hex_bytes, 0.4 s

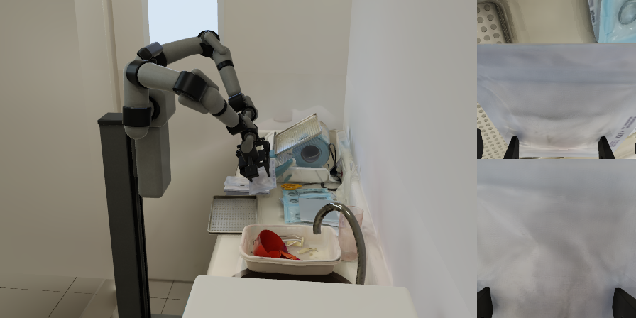R 78 701 1728, 35 91 22, -94 34 9, 65. L 73 670 1784, 30 91 -29, 93 -35 -10, 82. Camera 829, 0 34 94, 100 0 0

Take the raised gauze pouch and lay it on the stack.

80080080080080080055781080288780C7FD7FF137
